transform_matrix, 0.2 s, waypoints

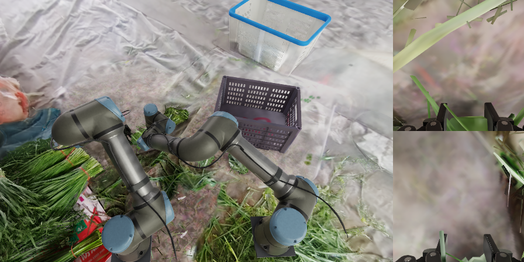R 630 276 14, 0 6 -100, -100 1 0, 45. L 625 428 14, -1 -37 -93, 100 -1 -1, 45. Camera -144 24 1237, 56 -1 -83, -4 -100 -1
right matrix: -0.013 -1.000 0.002 0.630 -0.998 0.013 0.063 0.276 -0.063 -0.001 -0.998 0.014; gripper: 0.045
left matrix: 0.003 1.000 -0.010 0.625 0.929 -0.006 -0.369 0.428 -0.369 -0.008 -0.929 0.014; gripper: 0.045

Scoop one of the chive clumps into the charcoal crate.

right matrix: -0.012 -1.000 0.005 0.630 -0.998 0.012 0.066 0.280 -0.066 -0.004 -0.998 0.024; gripper: 0.044
left matrix: 0.005 1.000 -0.008 0.626 0.929 -0.007 -0.370 0.425 -0.370 -0.006 -0.929 0.023; gripper: 0.044
